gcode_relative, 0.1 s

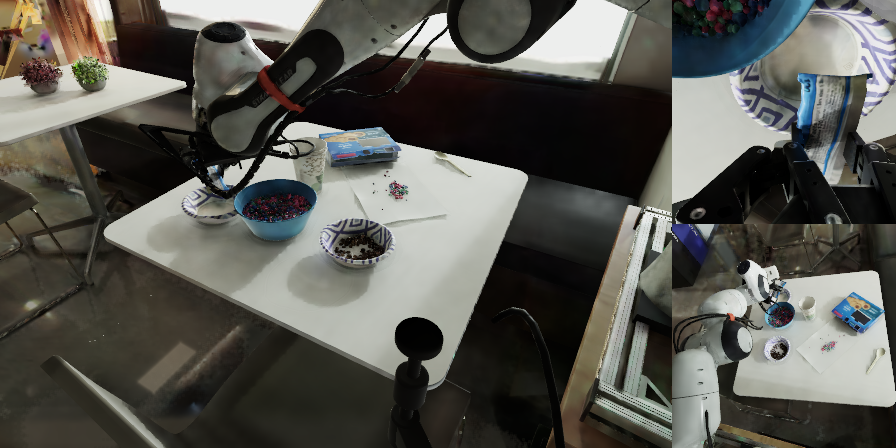R 853 144 91, 42 -8 -91, 34 94 8, 36. Camera 147 624 525, 49 -65 -57, -80 -60 0

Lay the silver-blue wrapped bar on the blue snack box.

G91 G1 X0.1 Y-0.3 Z-0.1 A0.0 B0.0 C0.0 S0.0
